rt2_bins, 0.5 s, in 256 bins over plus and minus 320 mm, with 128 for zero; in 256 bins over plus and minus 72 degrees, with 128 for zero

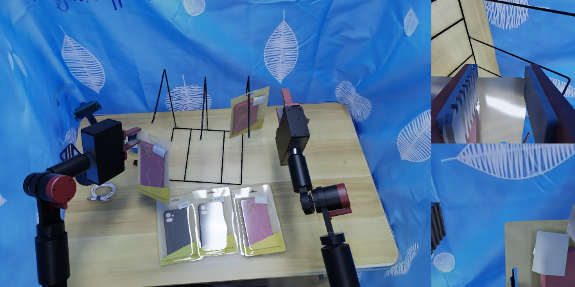R 622 -178 295, 99 11 -3, -3 1 -100, 70. L 532 221 243, 74 -46 -49, 54 -5 84, 26. Camera 62 -16 1005, 51 2 -86, 4 -100 0

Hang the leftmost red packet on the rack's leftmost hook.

0 128 128 128 128 128 128 3 129 129 148 125 109 127 255
